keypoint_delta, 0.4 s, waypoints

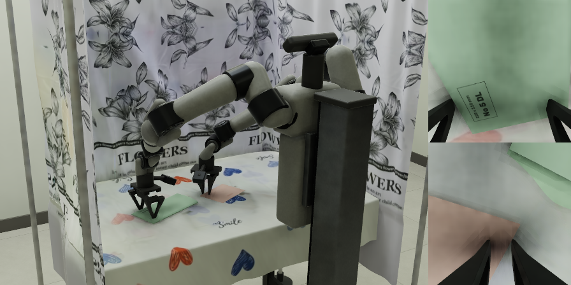R -29 810 1864, -1 100 1, -97 -1 26, 21. L -224 807 1691, 3 100 -5, 58 -6 -81, 90. Camera 824, 0 32 95, 100 0 0

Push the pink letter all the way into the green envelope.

R505484499505500500495499497 L494505510505500507499502491
